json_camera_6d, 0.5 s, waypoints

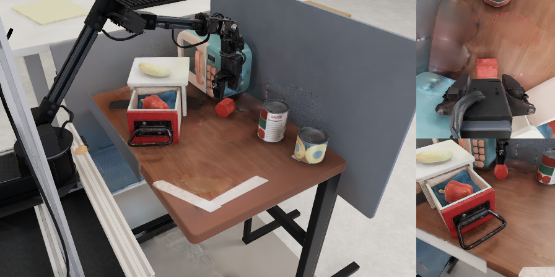R 45 -124 924, 0 81 58, -58 47 -66, 55. Camera 510, 1 -81 -59
{"arm": {"position": [0.045, -0.124, 0.924], "rotation": [0.814, 0.336, -0.474, -0.581, 0.472, -0.663], "gripper": 0.055}}

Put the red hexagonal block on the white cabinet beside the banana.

{"arm": {"position": [0.047, -0.083, 0.952], "rotation": [0.816, 0.333, -0.473, -0.578, 0.475, -0.663], "gripper": 0.056}}
